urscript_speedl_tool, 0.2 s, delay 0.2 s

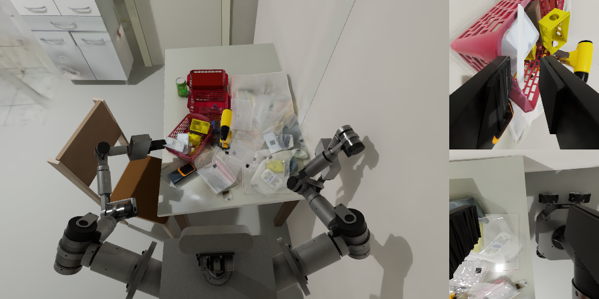R 411 1013 505, 0 100 -5, 3 -5 -100, 72. L -312 1124 726, 80 42 43, 38 -91 17, 24. Camera 1242, 1 85 53, 100 -1 0

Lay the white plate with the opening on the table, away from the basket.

speedl(in_tool([0.000, 0.000, 0.000, 0.00, 0.00, 0.00]), a=5) # right
rq_move(1) # right
speedl(in_tool([-0.003, -0.001, 0.005, -0.02, 0.03, -0.02]), a=5) # left
rq_move(190) # left
